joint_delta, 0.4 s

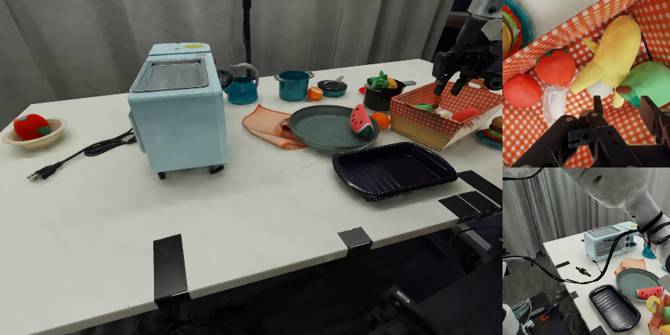R joints -27 19 -7 -118 9 141 -19, 508 -339 127, 8 0 -100, 37 93 3, 42. Camera 140 373 377, 73 -30 -61, -41 -91 -3

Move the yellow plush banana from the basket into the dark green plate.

R502442493411512550530521
